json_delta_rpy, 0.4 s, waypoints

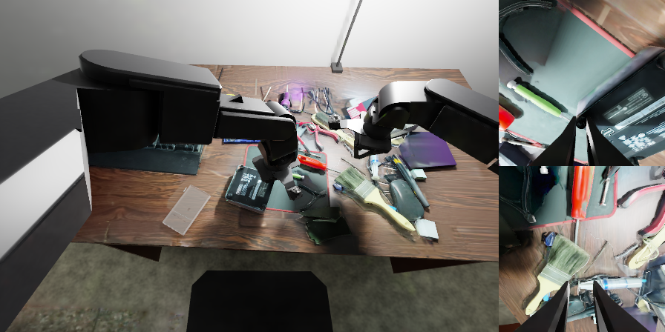R 539 -249 114, 0 1 -100, 97 -25 -1, 24. L 500 -31 50, 6 -3 -100, -42 91 -5, 10. Base. Camera 218 27 603, 49 2 -87, 1 -100 -1

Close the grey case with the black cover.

{"right": {"position": {"x": 0.0, "y": 0.2, "z": 0.0}, "grip": 0.25}, "left": {"position": {"x": 1.2, "y": 2.2, "z": 0.0}, "rotation": {"roll": 0.0, "pitch": 0.1, "yaw": 0.3}, "grip": 0.00}}
